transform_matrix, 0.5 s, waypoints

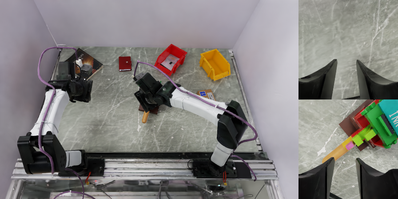R 270 7 132, 46 30 -84, 62 -79 5, 42. L 297 303 150, 54 -14 -83, -24 -97 0, 37. Camera -200 28 953, 52 -3 -85, 0 -100 3
right matrix: 0.644 0.615 0.455 0.270 0.541 -0.786 0.298 0.007 0.542 0.054 -0.839 0.132; gripper: 0.042
left matrix: 0.803 -0.244 0.544 0.297 -0.200 -0.970 -0.141 0.303 0.562 0.004 -0.827 0.150; gripper: 0.037

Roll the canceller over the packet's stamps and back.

right matrix: 0.620 0.234 0.749 0.268 0.213 -0.969 0.126 0.008 0.755 0.081 -0.651 0.143; gripper: 0.043
left matrix: 0.800 -0.247 0.546 0.297 -0.204 -0.969 -0.139 0.303 0.564 0.000 -0.826 0.151; gripper: 0.038
